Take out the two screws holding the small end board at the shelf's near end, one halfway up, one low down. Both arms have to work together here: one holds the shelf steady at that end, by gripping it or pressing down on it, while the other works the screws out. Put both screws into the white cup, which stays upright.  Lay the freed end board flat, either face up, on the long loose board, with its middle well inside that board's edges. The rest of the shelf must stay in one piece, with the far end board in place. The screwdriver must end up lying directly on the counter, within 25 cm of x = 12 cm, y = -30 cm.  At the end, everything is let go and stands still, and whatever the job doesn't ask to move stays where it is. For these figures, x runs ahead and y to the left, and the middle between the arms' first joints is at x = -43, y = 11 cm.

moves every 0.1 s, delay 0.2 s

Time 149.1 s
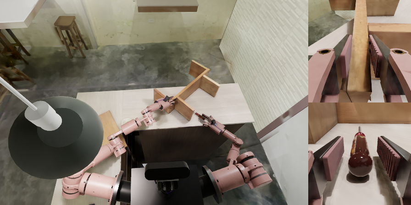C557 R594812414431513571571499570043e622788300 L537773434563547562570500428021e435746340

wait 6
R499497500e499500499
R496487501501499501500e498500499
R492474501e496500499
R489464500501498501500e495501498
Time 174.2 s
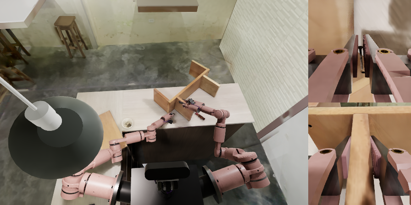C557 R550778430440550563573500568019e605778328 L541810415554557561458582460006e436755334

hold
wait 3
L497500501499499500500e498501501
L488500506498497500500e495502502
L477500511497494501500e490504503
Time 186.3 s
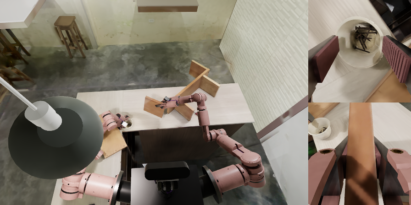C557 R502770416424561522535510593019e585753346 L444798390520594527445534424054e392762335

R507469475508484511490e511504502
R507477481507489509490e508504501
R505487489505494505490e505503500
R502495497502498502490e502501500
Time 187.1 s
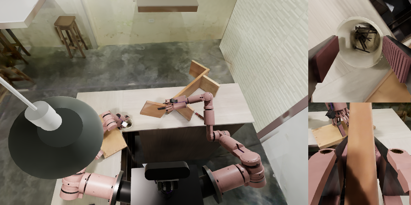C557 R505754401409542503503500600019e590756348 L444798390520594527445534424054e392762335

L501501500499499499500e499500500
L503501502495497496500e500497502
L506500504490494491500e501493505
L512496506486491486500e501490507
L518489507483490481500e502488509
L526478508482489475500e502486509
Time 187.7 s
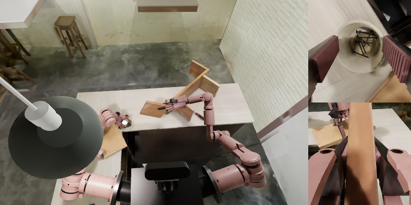C557 R505754401409542503503500600019e590756348 L445799391527594518453530417054e392760336

L533465509481487470500e502486509
L536452512480488467500e504485509
L536440515482489465500e505484510
L531433516484490466500e504486508
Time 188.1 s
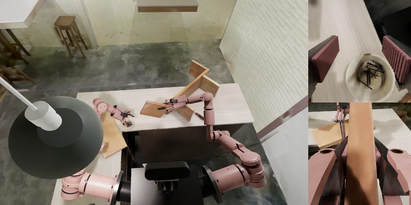C557 R505754401409542503503500600019e590756348 L458788394561579501478518404054e393755340

L522436515487493470500e504488507
L514446513490495477500e503490505
L507466509494497486500e502494503
L502487504498498494500e501499501
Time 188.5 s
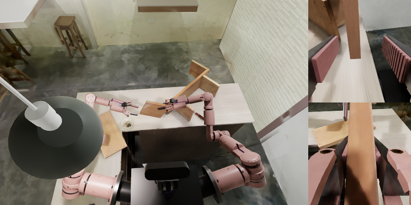C557 R505754401409542503503500600019e590756348 L469762400590543497495503400054e394750343

L500497501
hold
hold
hold
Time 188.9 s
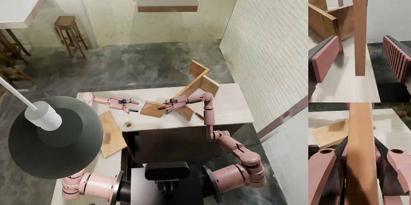C557 R505754401409542503503500600019e590756348 L470756402594535498498500400054e395749343

L514505501e508502500
L541514500e523509497
L547515497e526510496
L523506496e513505498
L505501498
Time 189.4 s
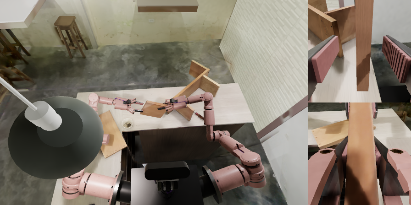C557 R505754401409542503503500600019e590756348 L481759402594534498498500400054e400750343

hold
hold
hold
L500500500500500500460
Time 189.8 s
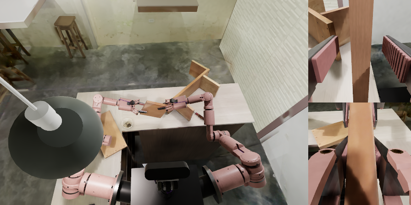C557 R505754401409542503503500600019e590756348 L485760402594534498498500400054e403752342

L500500500500500500460
L500500500500500500460
L500500500500500500475
L500500500500500500482
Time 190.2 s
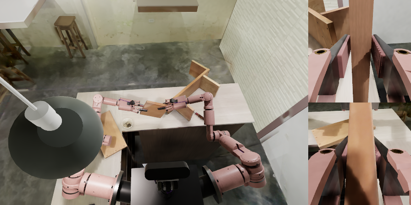C557 R505754401409542503503500600019e590756348 L485760401594534498498500400022e403752342

L500500500500500500482
L500500500500500500482
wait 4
R500500500500500500534
R500500500500500500534
R500500500500499500529
R501500500500500500510
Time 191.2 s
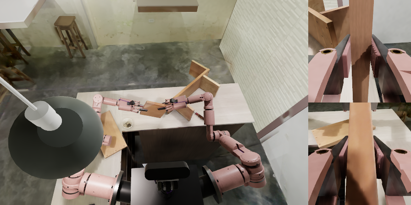C557 R505754401409542503503500600032e590756348 L484760401594535498498500400019e403752342

hold
hold
hold
hold
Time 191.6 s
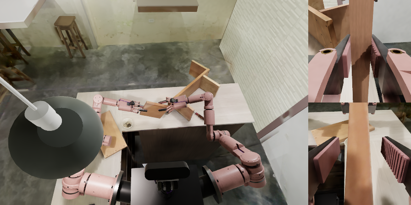C557 R505753402409541503503499600051e591756348 L484761401594535498498500400019e403752342

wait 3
R508494501e504497504
R530479502e515492511
R554464503499500500500e526486519
R565457501e532481521
R560460497502501500500e530482518
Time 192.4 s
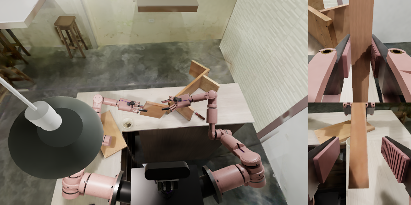C557 R514748402409541502502501600051e595754351 L484761401594535498498500400019e403752342

R540474496e521488511
R516490499e509494504
R503499500
hold
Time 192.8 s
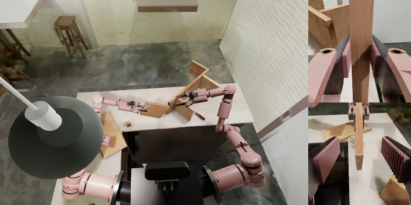C557 R534734401409541503503500600051e605748357 L484761401594535498498500400019e403752342

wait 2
L498500501499499500490e499500500
L493500501496498499490e498501499
L486501501493496499490e496503498
L480501502491494500490e494505496
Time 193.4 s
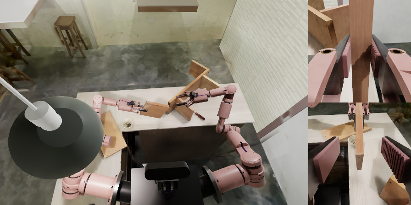C557 R535734401409541503503499600051e605748357 L484761401594534498499498400019e402752342

L473502502488493500490e492506495
L467503502486491499490e490507494
L463504502484489499490e490510492
L458506501482488499490e489510491
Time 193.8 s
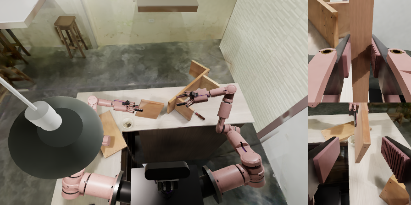C557 R535734401409541503503499600051e605748357 L474761402594533502508482402019e400754340

L454506499481487499490e487510490
L450508497480485499490e487511488
L448510495478484499490e487511487
L446511492478483499490e487510487
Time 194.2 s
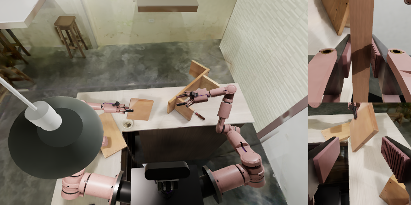C557 R535734401409541503503499600051e605748357 L456763401594533510525455414019e395759336

L446511490478483499490e487510487
L447513487478482498490e487509487
L448513485478482498490e488509486
L449513483479482498490e488508487
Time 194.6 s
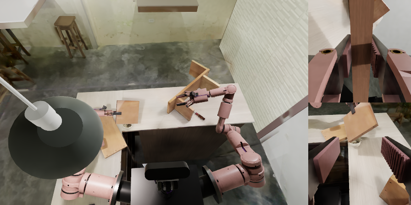C557 R535734401409541503503499600051e605748357 L433768397590537522542429444019e390763331

L452513481480482498490e489508487
L456512481481482498490e490507487
L460511480482483498490e491506488
L464511480484484498490e492505489
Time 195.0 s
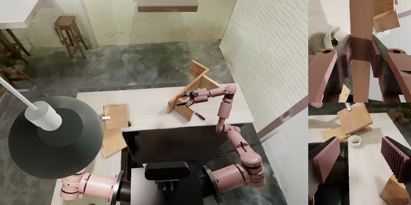C557 R535734401409541503503499600051e605748357 L412773389584542533550415482019e385766325

L469509482486485498490e493504491
L474508484488488498490e494503492
L480506487491490498490e495502494
L485504490493492498490e497502495
